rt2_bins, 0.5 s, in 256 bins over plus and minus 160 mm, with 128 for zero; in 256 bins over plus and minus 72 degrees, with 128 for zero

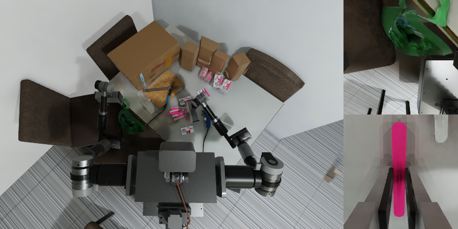R 397 -117 25, 0 0 -100, 97 23 -1, 9. L 458 415 113, -1 -2 -100, 2 -100 2, 82. Camera 9 15 1354, 29 0 -96, 2 -100 0

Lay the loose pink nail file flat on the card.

0 100 136 139 128 127 128 255 128 128 128 128 128 128 1
